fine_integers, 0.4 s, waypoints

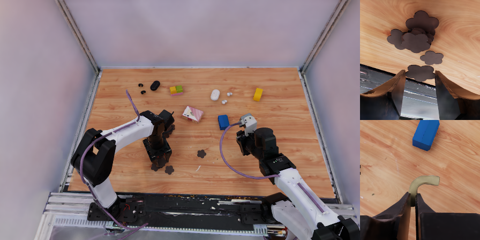R 269 -206 116, 76 37 -54, 46 -88 5, 9. L 202 118 56, -9 3 -100, 45 -89 -7, 40. Camera -144 -19 973, 51 6 -86, 2 -100 -5
26887,-20624,11601,-25211,-6625,-13979,884,20157,11847,5562,-30041,-7124,1177,4001

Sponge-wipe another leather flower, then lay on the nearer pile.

25208,-20510,9532,-25086,-7241,-12771,0,21343,13115,3209,-29753,-6837,266,2670
